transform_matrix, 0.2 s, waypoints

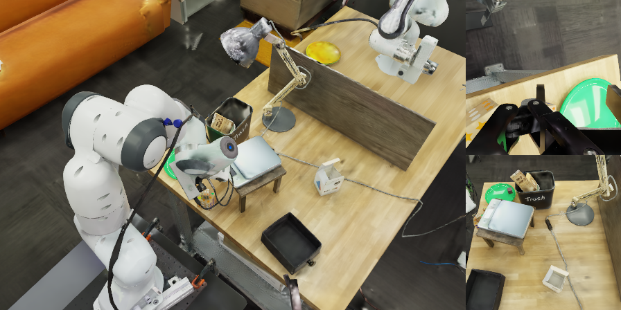R 347 133 123, -15 52 -84, 26 84 48, 63. Camera -133 -480 1295, 47 37 -80, 62 -78 0
matrix: -0.954 0.258 -0.151 0.347 0.145 0.840 0.523 0.133 0.261 0.477 -0.839 0.123; gripper: 0.063

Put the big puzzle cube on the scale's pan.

matrix: -0.976 -0.215 -0.026 0.371 -0.216 0.976 0.027 0.070 0.020 0.032 -0.999 0.143; gripper: 0.085
